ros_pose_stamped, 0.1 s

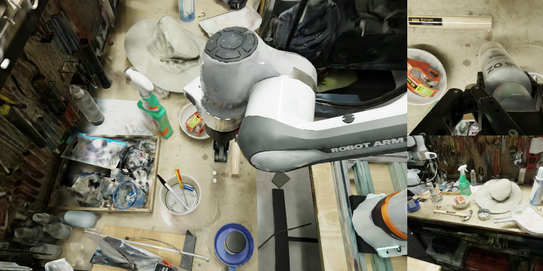R 492 -104 193, -1 0 -100, -1 100 0, 49. Camera 508 162 790, 4 -45 -89, -100 -8 -1
pose: {position: {x: 0.4917, y: -0.1035, z: 0.1928}, orientation: {x: 0.005, y: -1.000, z: -0.002, w: 0.004}}
gripper: {position: 0.0486}

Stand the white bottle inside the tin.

pose: {position: {x: 0.4845, y: -0.1407, z: 0.2006}, orientation: {x: 0.006, y: -1.000, z: -0.002, w: 0.002}}
gripper: {position: 0.0085}
